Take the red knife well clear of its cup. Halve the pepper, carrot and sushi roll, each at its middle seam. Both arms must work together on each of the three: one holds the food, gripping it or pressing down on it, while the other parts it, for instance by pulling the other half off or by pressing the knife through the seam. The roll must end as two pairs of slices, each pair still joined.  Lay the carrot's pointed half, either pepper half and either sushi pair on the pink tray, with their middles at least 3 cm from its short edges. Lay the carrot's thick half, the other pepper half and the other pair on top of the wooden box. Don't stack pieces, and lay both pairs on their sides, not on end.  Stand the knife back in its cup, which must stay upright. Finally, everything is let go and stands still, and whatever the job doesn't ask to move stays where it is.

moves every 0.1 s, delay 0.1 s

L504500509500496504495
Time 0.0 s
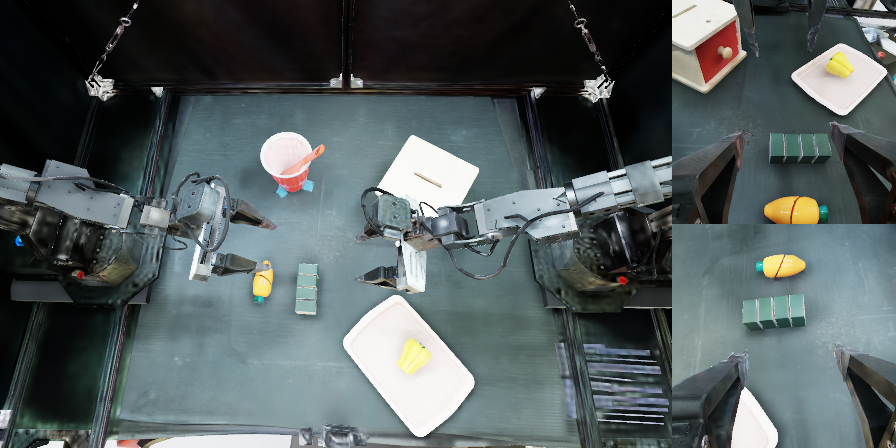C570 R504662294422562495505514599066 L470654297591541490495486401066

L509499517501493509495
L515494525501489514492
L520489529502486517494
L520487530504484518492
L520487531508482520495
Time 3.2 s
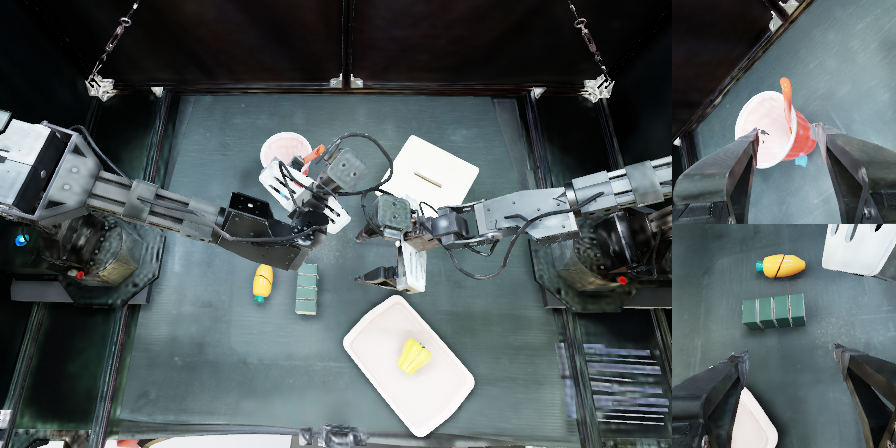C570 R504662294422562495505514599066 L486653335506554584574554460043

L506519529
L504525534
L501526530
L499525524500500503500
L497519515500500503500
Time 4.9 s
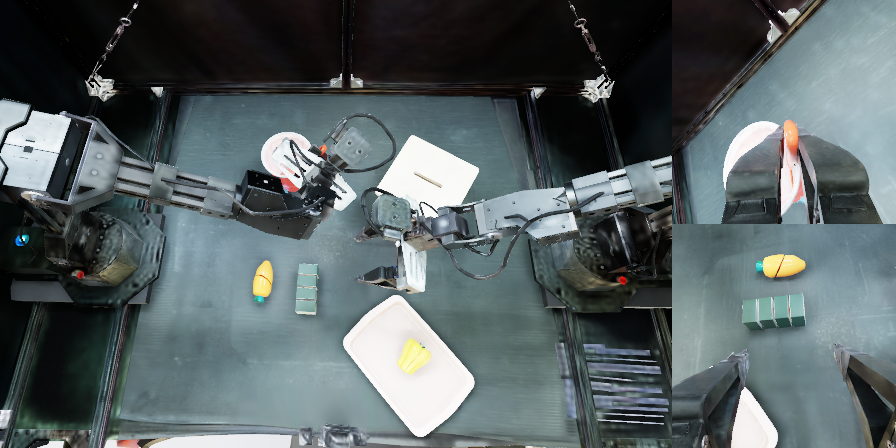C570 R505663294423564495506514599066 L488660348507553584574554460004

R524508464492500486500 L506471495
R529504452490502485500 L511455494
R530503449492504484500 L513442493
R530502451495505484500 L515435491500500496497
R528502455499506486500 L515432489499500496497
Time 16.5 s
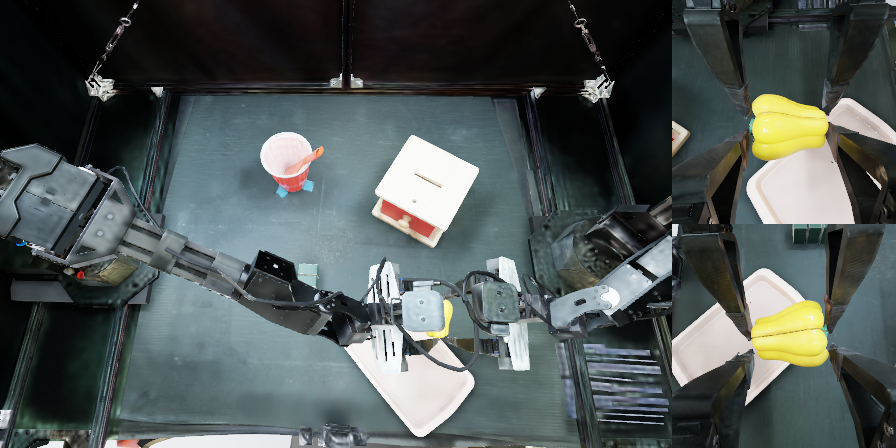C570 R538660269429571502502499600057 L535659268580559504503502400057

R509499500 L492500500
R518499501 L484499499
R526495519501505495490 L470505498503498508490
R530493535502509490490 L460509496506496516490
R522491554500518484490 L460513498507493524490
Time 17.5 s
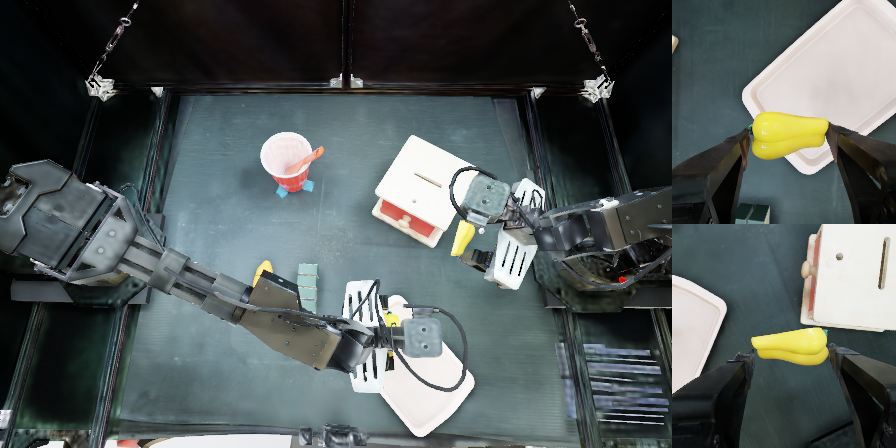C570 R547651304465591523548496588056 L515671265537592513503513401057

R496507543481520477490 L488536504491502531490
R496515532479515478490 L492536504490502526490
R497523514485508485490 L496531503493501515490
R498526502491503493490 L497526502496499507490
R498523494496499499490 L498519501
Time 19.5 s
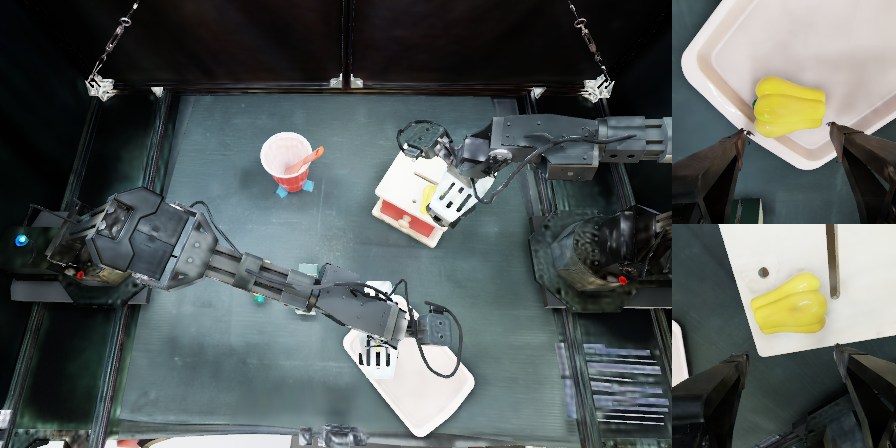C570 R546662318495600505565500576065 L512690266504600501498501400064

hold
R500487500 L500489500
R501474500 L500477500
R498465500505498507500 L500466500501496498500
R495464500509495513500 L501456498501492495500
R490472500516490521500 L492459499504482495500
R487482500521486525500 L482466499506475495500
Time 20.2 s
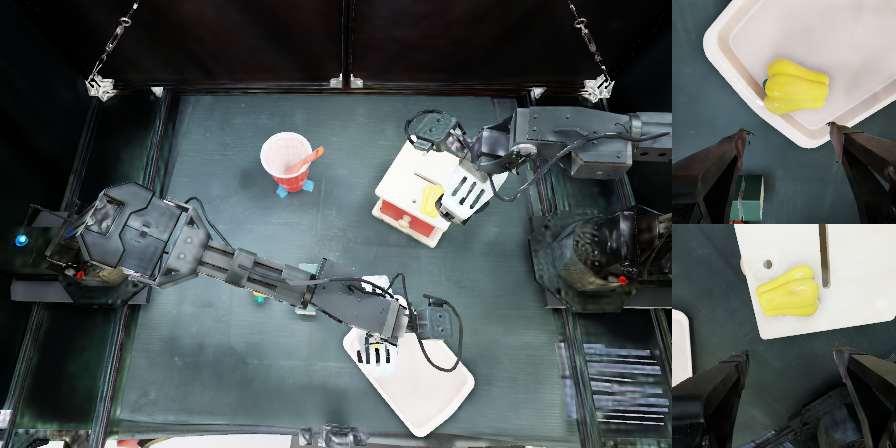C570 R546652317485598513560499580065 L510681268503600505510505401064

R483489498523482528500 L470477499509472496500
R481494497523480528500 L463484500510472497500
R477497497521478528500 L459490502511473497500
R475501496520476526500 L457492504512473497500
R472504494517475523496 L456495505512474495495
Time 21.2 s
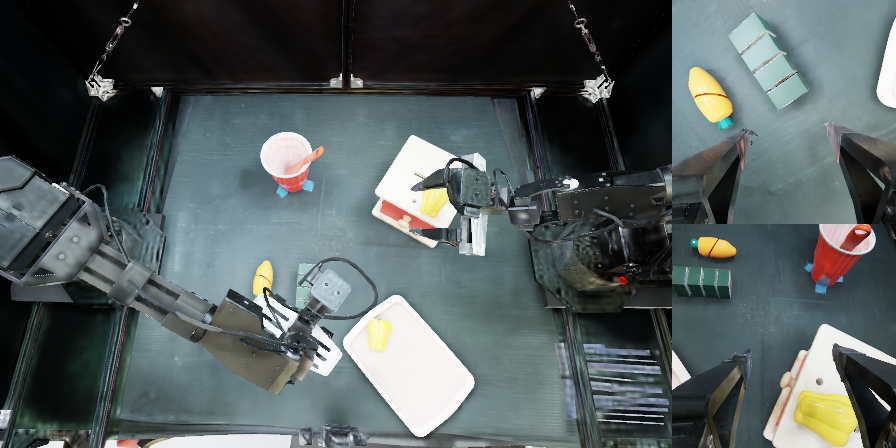C570 R524654312416554511501481598062 L476675272501591542585522451060

R467518490494471499500 L459507510516482487500
R464515489492469497500 L460509510517484486500
R463514490491467495500 L464513512517486486500
R464514490490467494500 L469515513517488486500
R469509493492472495500 L479516512515490489500
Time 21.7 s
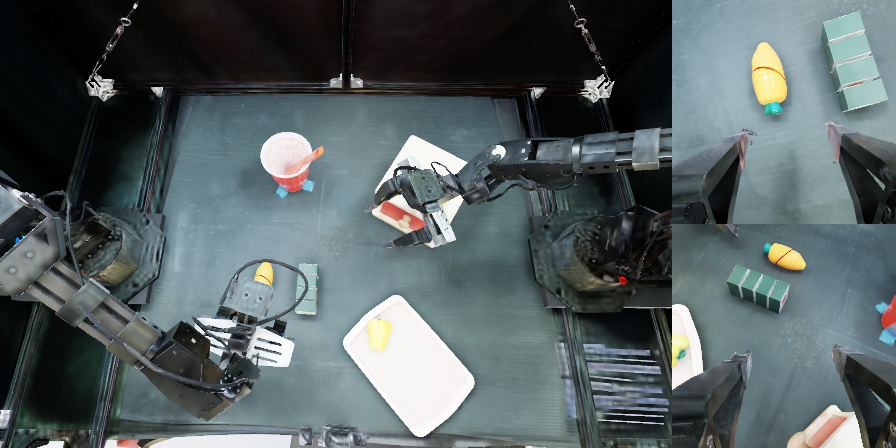C570 R509663307425557465454494589062 L460678277506578563598508481060

R475506496495478496500 L487515511513493491500
R485500500498488498500 L493512508509496496500
R492496503499496500500 L495508506506499500500
R495494504 L496506505504500502500
R496493504 L496506504504501502500
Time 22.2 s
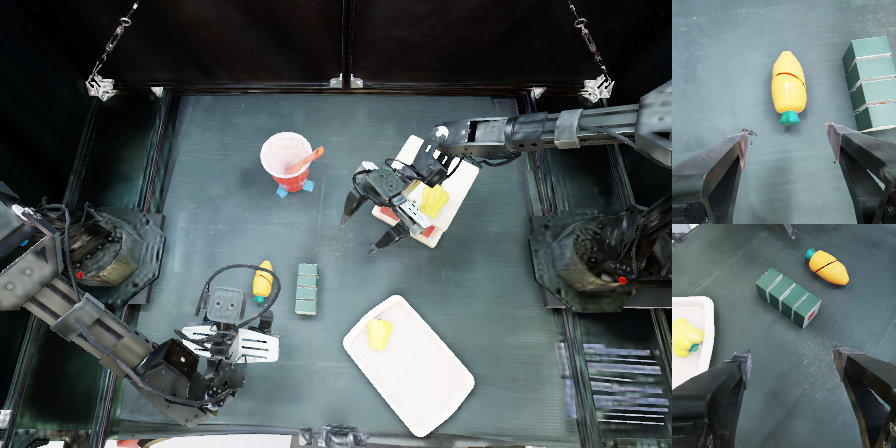C570 R504666305437558448437500577062 L457681279508572569599500488060

R496493505 L497505504504501502500
R496492505 L497505503504501502500
R497495504 L497504502
R498496503 L498503501
R499497501
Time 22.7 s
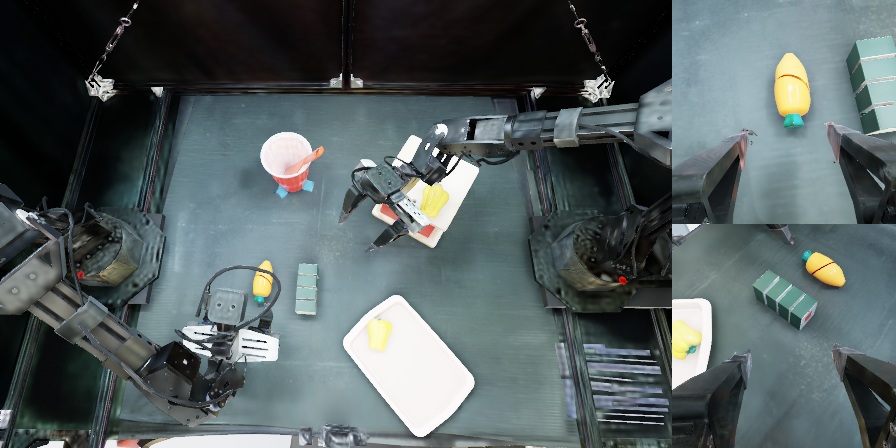C570 R503665305436557449438500578062 L456682280508570571599502487060

R499497500
R499497501
R500498501
hold
hold
hold
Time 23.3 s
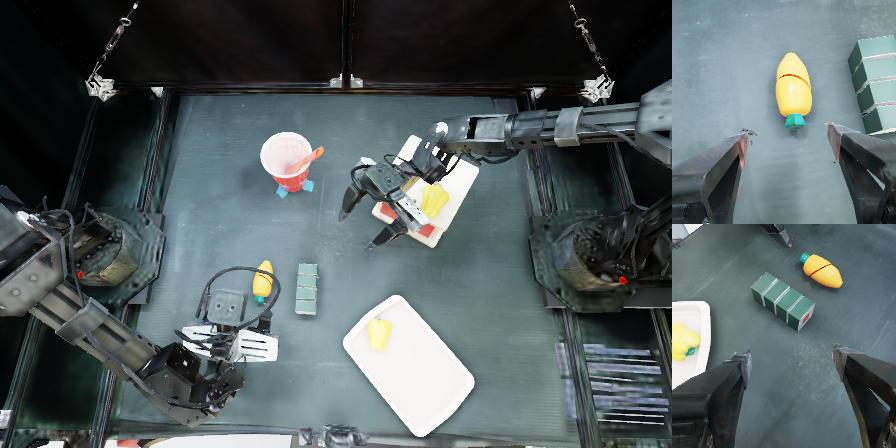C570 R503665306436557449438500578062 L456682280508569572599502487060

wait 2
L507506507
L513512514
L512518521
L508519524
L505517521
L503514516
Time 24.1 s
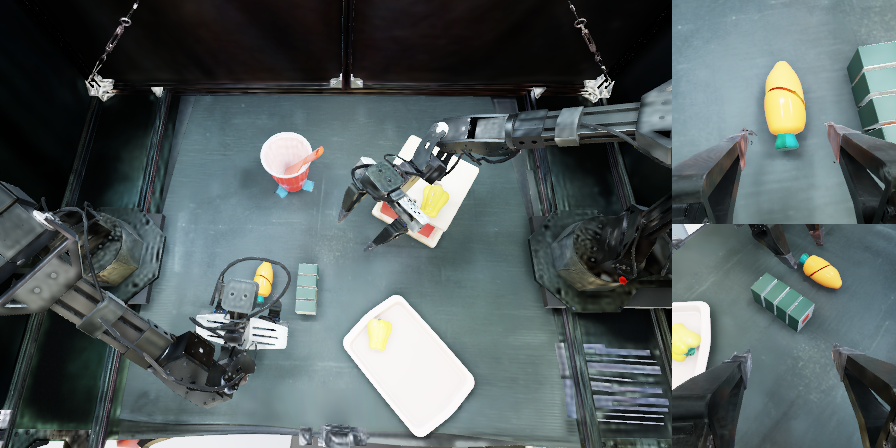C570 R503665306436557449438500578062 L460688286508569572599502486060

L502509510
L501504506
L501501503
L500501504
L500501503499498500460
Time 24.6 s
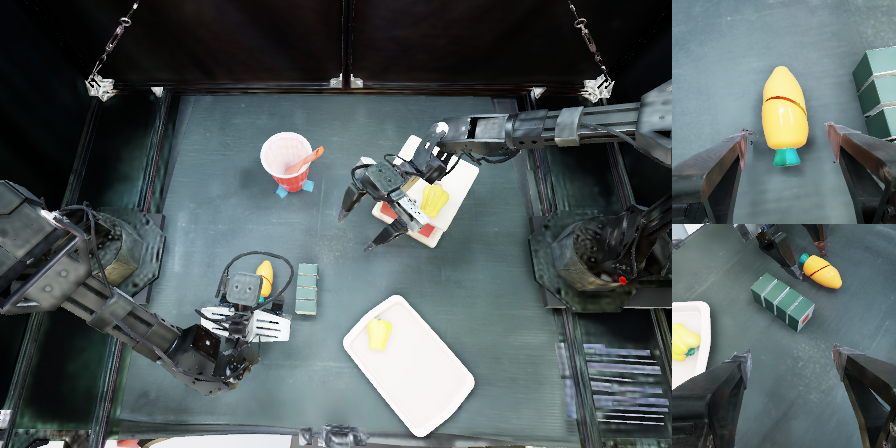C570 R503665306436557449438500578062 L460690288509569571599502486060

L500501503499499500460
L500500503500499500460
L500499501500499500468
L501499501500499500469
L500500501500499500469
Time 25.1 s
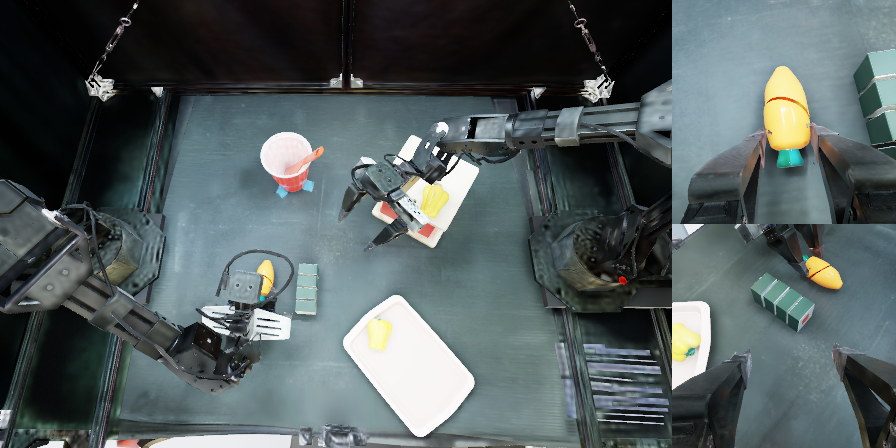C570 R503665306436557449438500578062 L460691289508570571599502487032

L500500500500500500469
L500486499
L500472499
L509457500495511496490
L518448500490522491490
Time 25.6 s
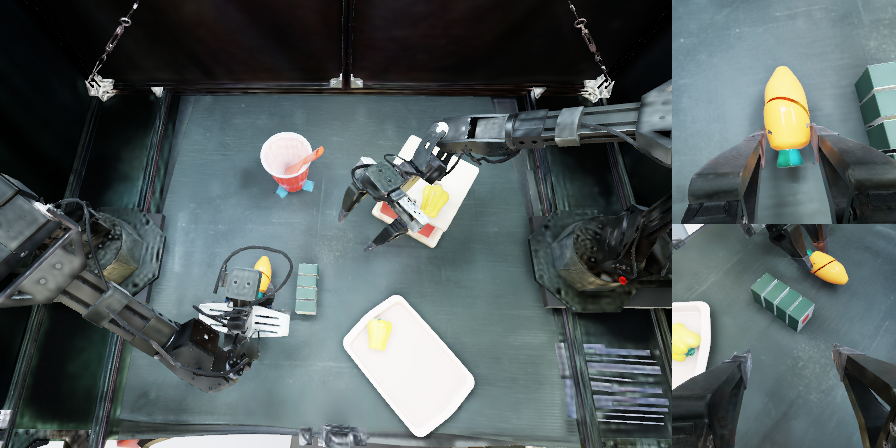C570 R503664306436557449438500578062 L460684289510570571599503484032

L533454505491532491490
L545464510495538493490
L557483514502538498490
L562497516507537501490
L554502513508528502490
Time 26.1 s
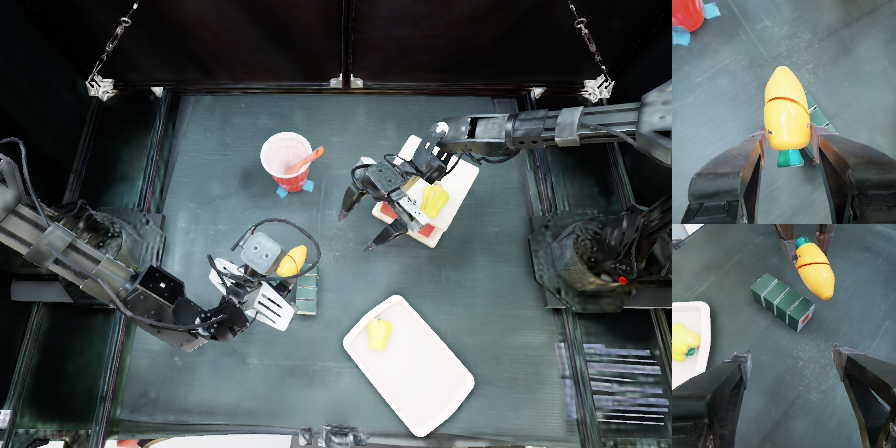C570 R503664306436557449438500578062 L479672294545573551576498435032

L546501508506520500490
L530498501503511499490
L517496497501505498490
L509495495
L507495495
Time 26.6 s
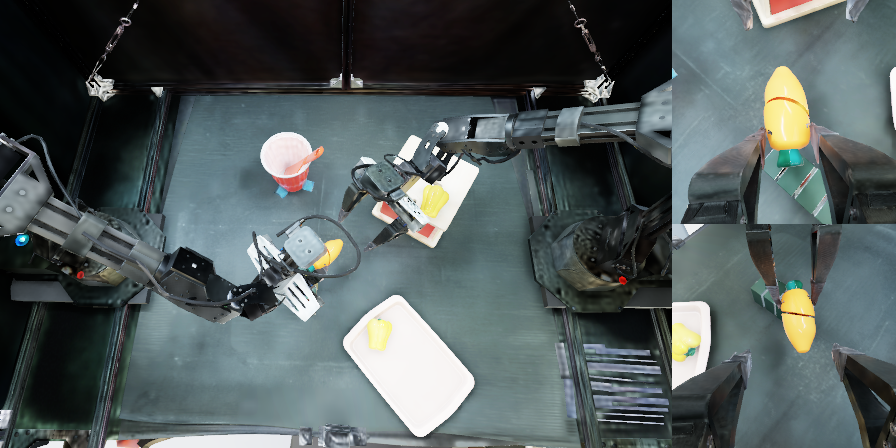C570 R503664306436557449438500578062 L489674297551571547565504424032

L507495495
L507496496
L506496496
L503498498
L502499498
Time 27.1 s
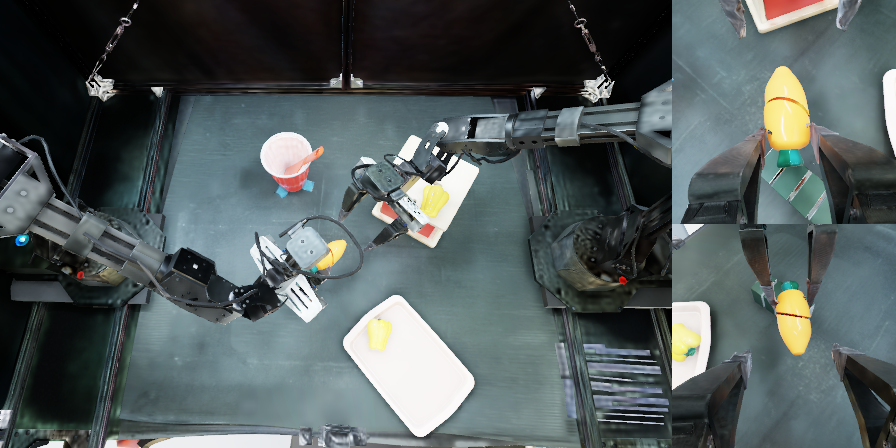C570 R503664306436557449438500578062 L490673296553571547564503424032

hold
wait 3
R494509499500497500500
R487518497500493500500
R482522492500494500500
R481520488500497500500
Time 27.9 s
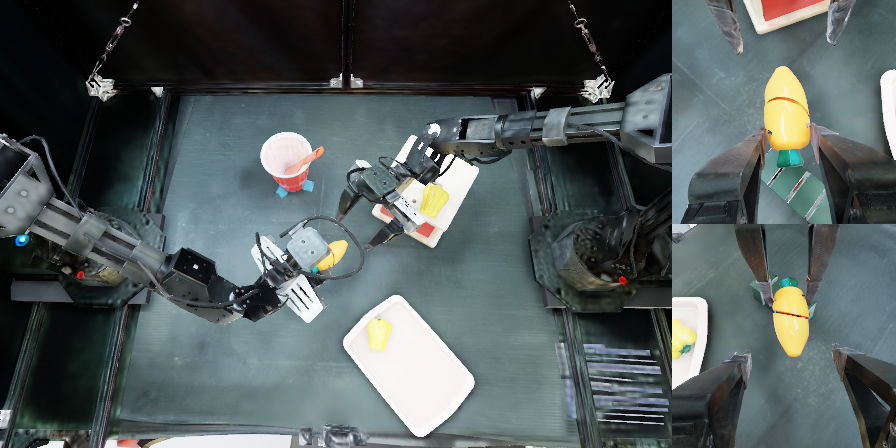C570 R500669306438557446434500576062 L490673296553571547564503423032

R483515484
R485512485
R490507491
R494504494
R496501496
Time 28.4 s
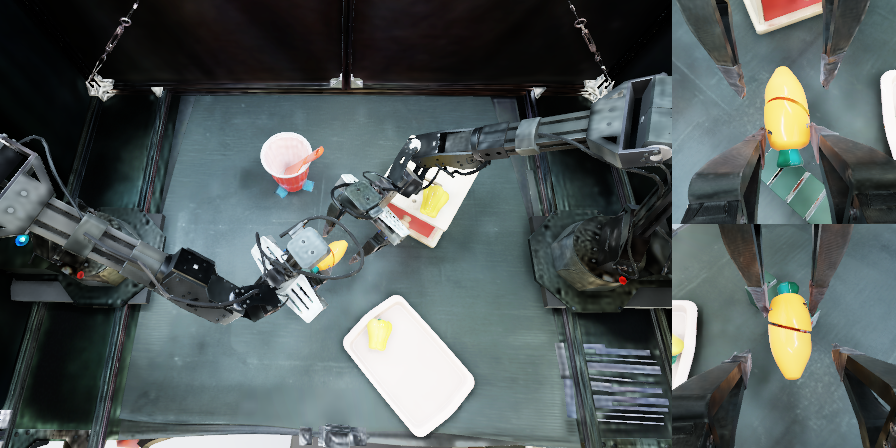C570 R496673302439557446434500575062 L490673296553571547564503423032

R495500496
R496501496500499500460
R497501496500499500460
R498501496499499500460
R498499498499500501469
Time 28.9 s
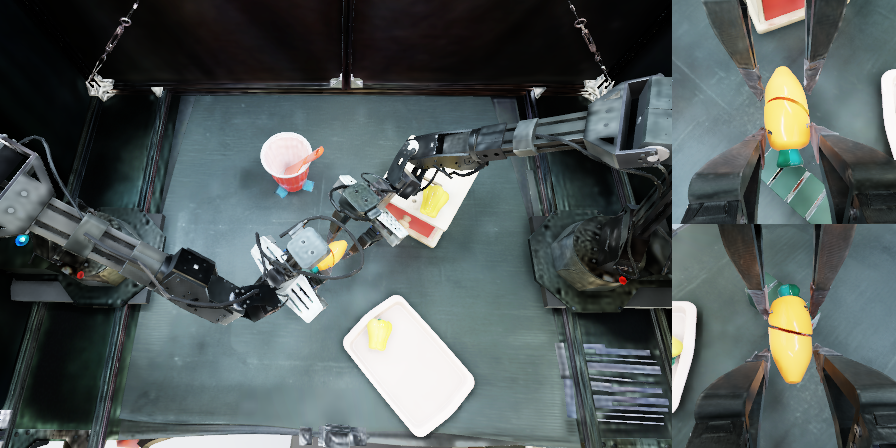C570 R495674302439557445433500575031 L490673296553571547564503423032

R498500498500500500470
R499499498500500500471
R499499499500500500472
R507499505 L494498495500501501490
R515499511 L487498490500502501490
R532493498501494501490 L491493494498505504490
R547489485503489502490 L495489499497508507490
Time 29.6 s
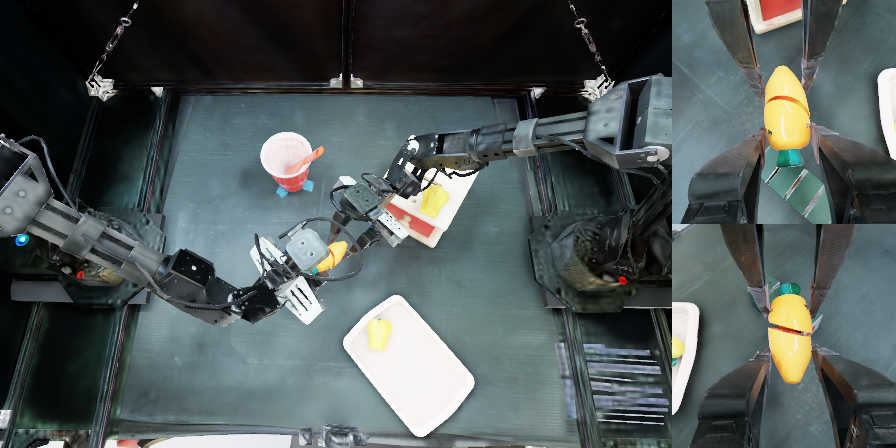C570 R499673301440557444431500573029 L489672294553572545562504421032

R551486464503483503490 L513481517494507505490
R552488449503478503490 L529473534493504502490
R551495438502474502490 L541468543493503498490
R550500435502473501490 L545467545493503496490
R549506436501472499490 L548469545495504495490
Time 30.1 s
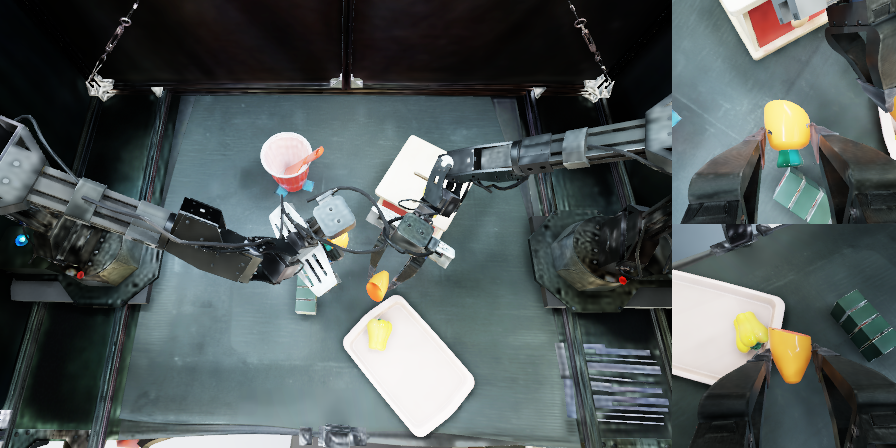C570 R518668279458556429412493547030 L501663307554577535551503414032

R548510436501470499490 L549473544497505495490
R546516437501469498490 L550478545499507494490
R545522438501468496490 L551481544500509493490
R540532445500469494490 L543492537501510495490
R534537453500470493490 L536502530502511496490
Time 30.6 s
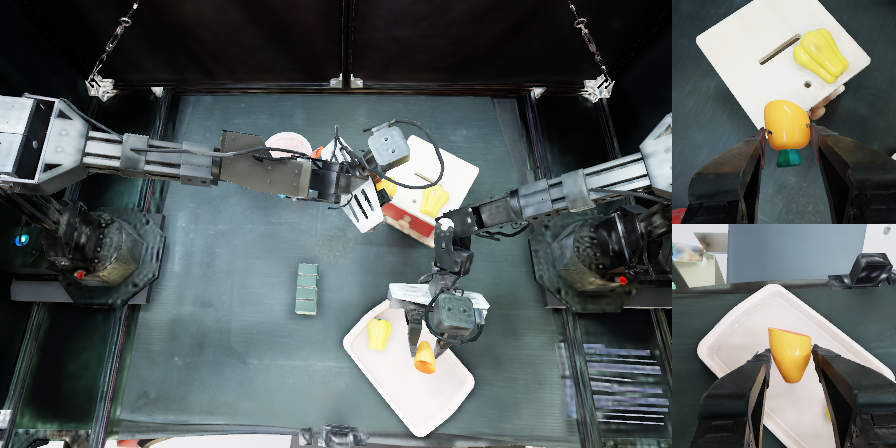C570 R535675250496557418400495501030 L521656327561574528539502408032

R522538474500481495490 L521513515500507497490
R512536490500491496490 L511520504498502498490
R505529501500497498490 L505517498
R501522503 L501517496
R502513504 L499512497
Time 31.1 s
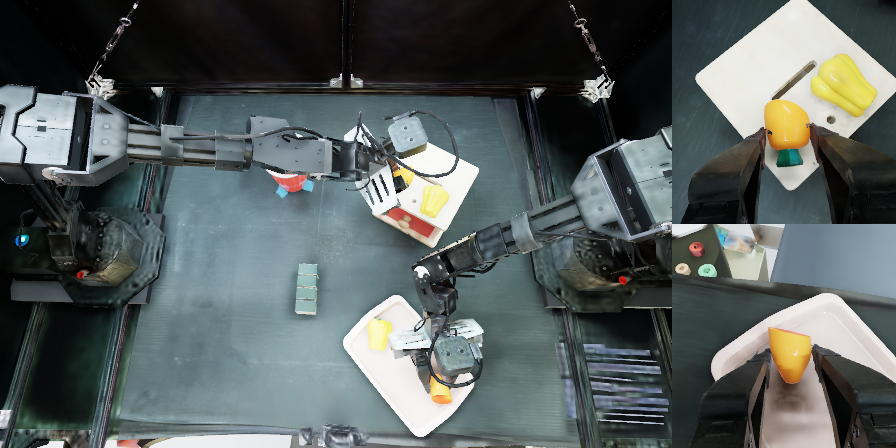C570 R540688242513557419401499483030 L527662332564572525533503406032

R501507504 L499506496
R502503504 L499504496
R502502504 L498504496
R502502504501501499519 L498504496498500500517
R502502504501501499519 L498504496498500500517
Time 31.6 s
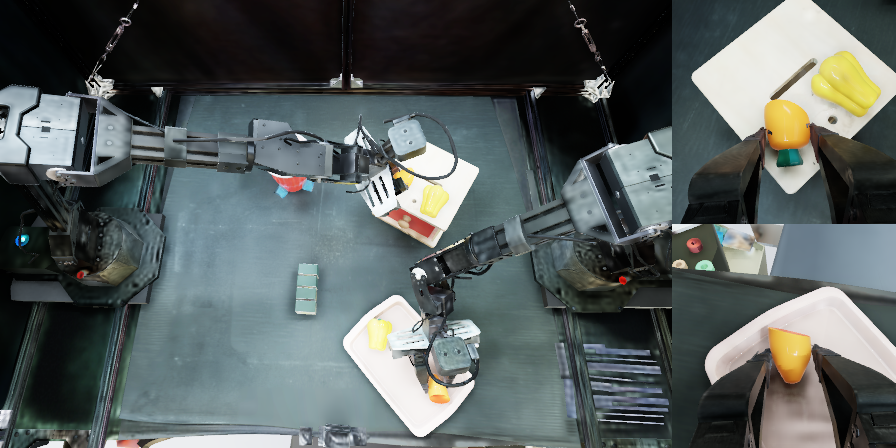C570 R540690242513557419401499483032 L527663332565572525533503406033

R502502504501500499516 L498504498498500500514
R504501503 L499501499
R503501503
R502500502
hold
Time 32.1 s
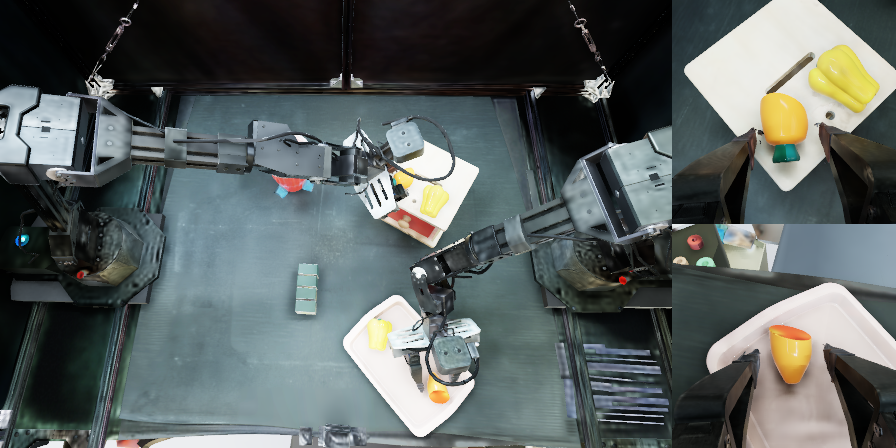C570 R540690243514557419401500483048 L527664331564573523533501406047

hold
hold
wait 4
R499496503 L494488497
R498492505 L488476495
R498487508 L482466491497494499500
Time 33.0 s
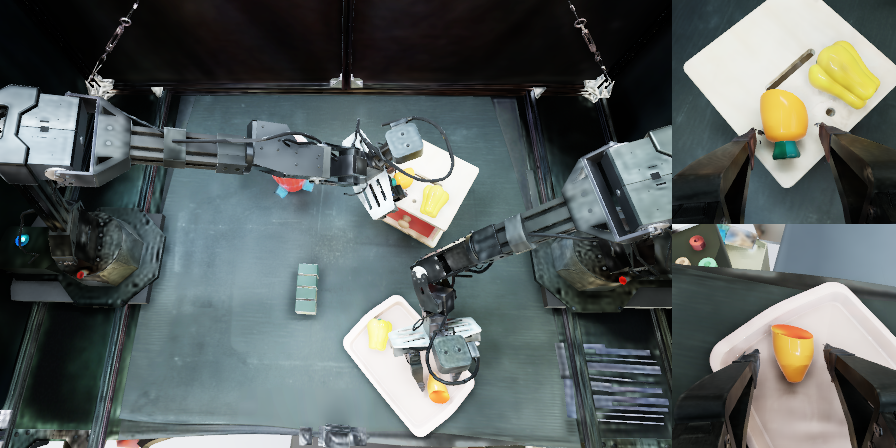C570 R541689244514557419401500483048 L525663331564574524533502406047

R498484510 L479464484493489500500
R497482512 L472479468488483504505
R497481512 L466492457486479507505
R496480509 L462504448487477509505
R495479507 L460511444489477510500
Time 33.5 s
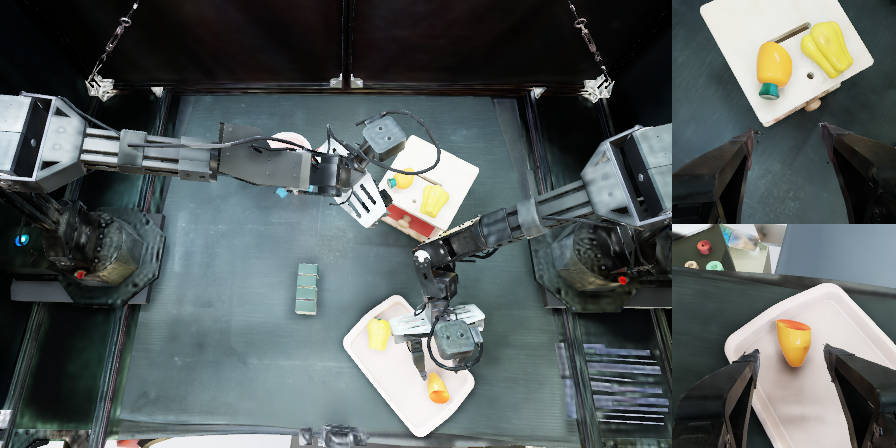C570 R541682249514557419401501484048 L512656318551582527559489420052

R495482505 L459516444494477511500
R496485504 L459519445497477511500
R496491502 L459524447502476510505
R495495500 L459529447506476510505
R495497500 L461534450511476508505
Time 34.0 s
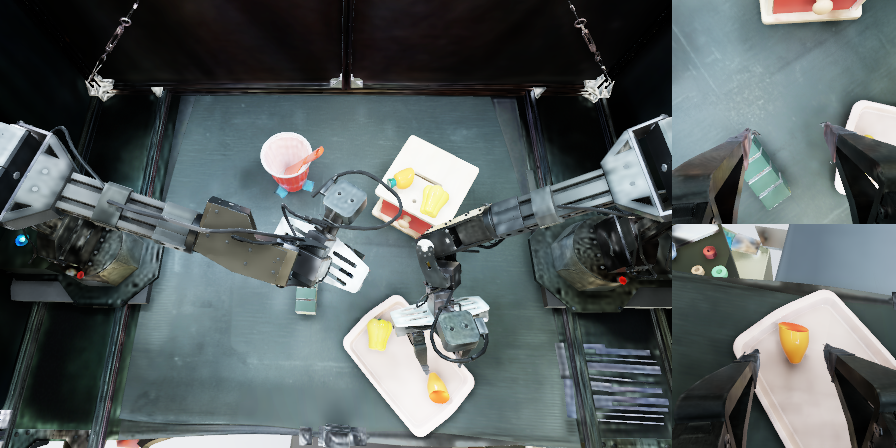C570 R540677250514557419401501483048 L495665293526589538587495450057

R496498500 L463534453515476506500
R496498499 L469532459519476501500
R495497499 L474532466522475497500
R496498499 L483526480520480496500
L490519493516484496500
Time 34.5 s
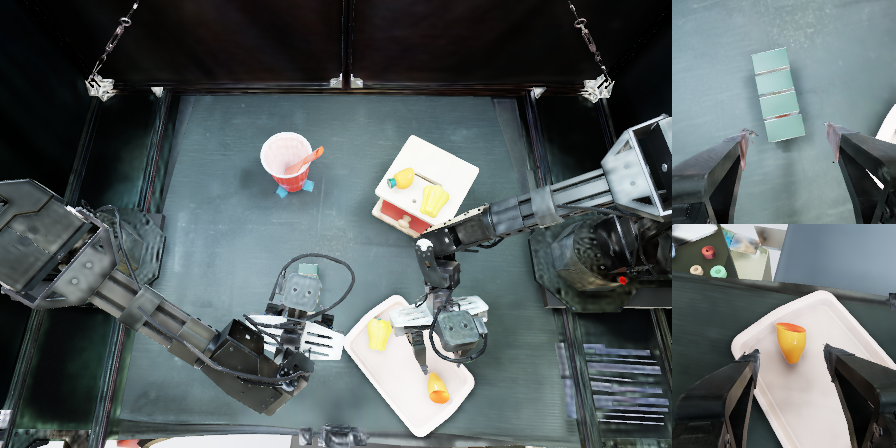C570 R540676250514557419401500483048 L480680275507576565599504485059

L498509501509490497500
L501503503505495499500
L502499501503498499500
L502498502
L502499501
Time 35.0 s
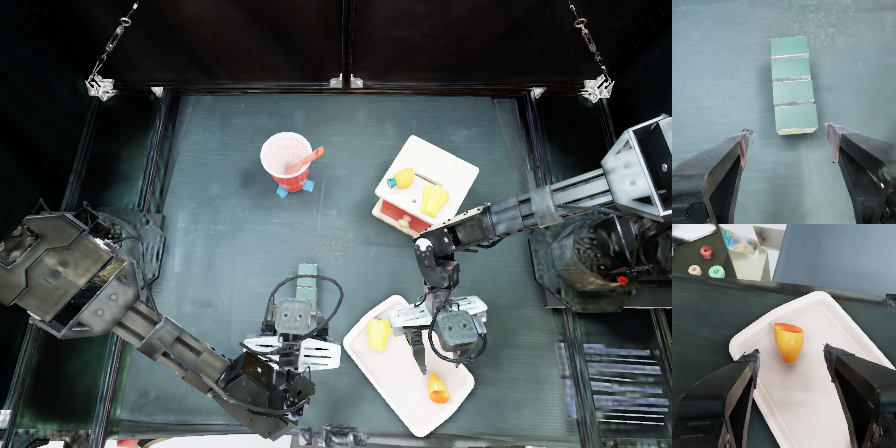C570 R539676250514557419401500483048 L479683276503571571600503494059

L502499501
hold
hold
hold
hold
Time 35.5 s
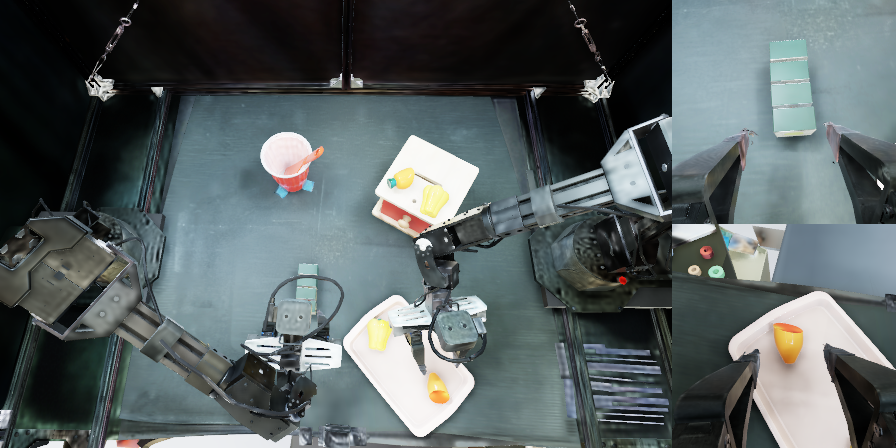C570 R539676250514557419401500483048 L480682276502569572600502494059

hold
L504507508
L508514516
L508518522
L503521525
L499519521
L498517517
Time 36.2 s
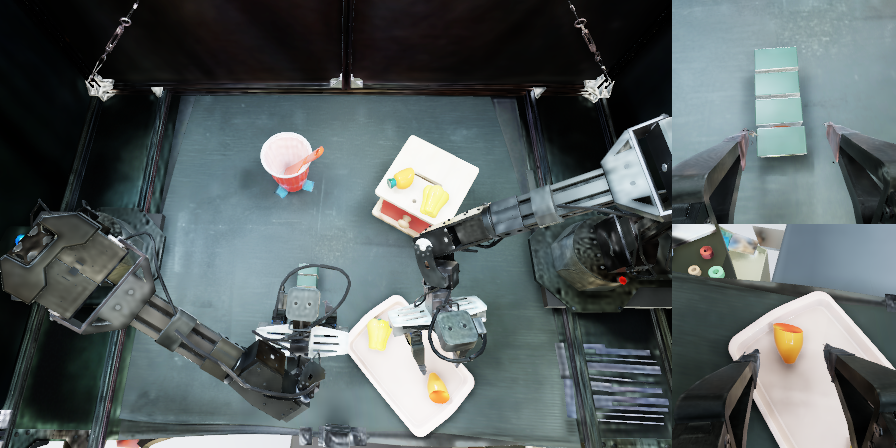C570 R539676250514557419401500483048 L483688282503570571600501495059

L497511512
L497506507
L495504505
L496502504
L497502503500500501460
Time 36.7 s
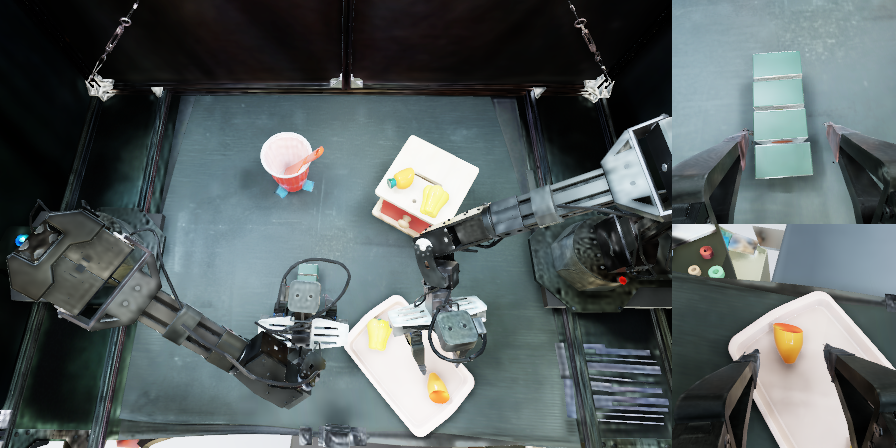C570 R539676250514557419401500483048 L483691285503570572600502494059

L498501502500500501460
L499500501500500500460
L500500500500500500464
L500499500500500500464
L499500500500500500464
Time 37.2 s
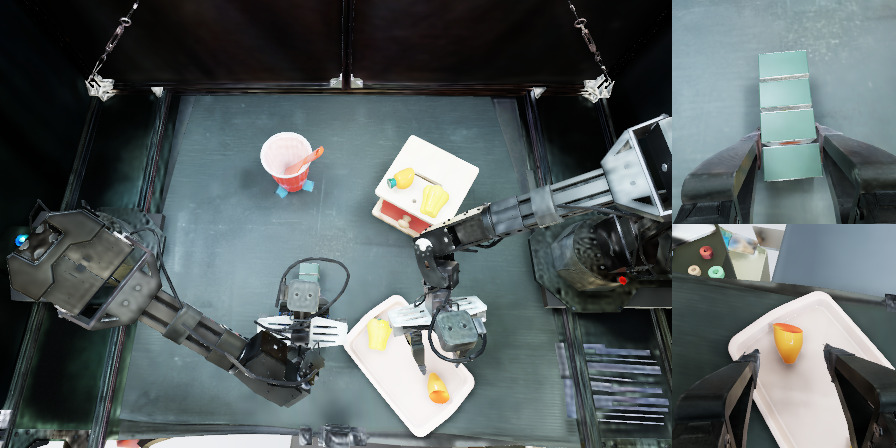C570 R539676250513557419401500483048 L482691285503569572600502494037

R496498506500506499500
R489495512500512498500
R484492521501522499505 L500486500
R480489526502529501505 L500472500
R478488529502533502506 L508461495497512499490
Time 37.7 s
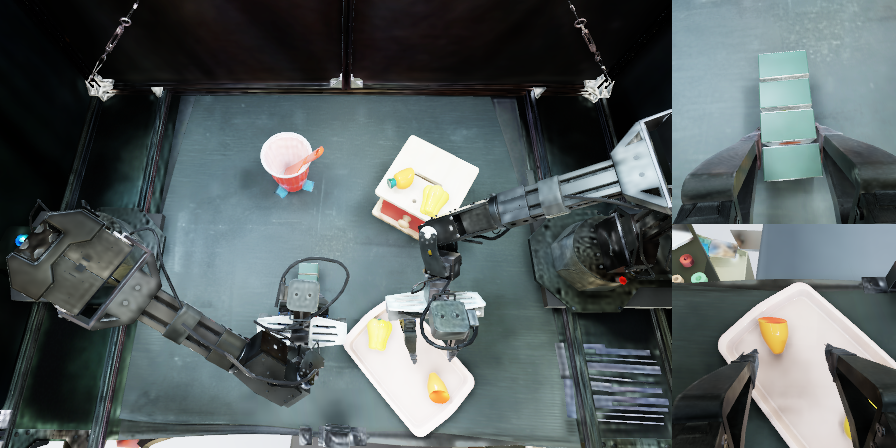C570 R534674256495558419400501507052 L482689286502569572600504494037

R478488528501535501500 L517455489494524497490
R478489529501536500506 L527463480495534497490
R478489530501536500500 L533474473497539498490
R477489531500535501500 L539483466500541498490
R477489532499534501500 L542485465502541498490
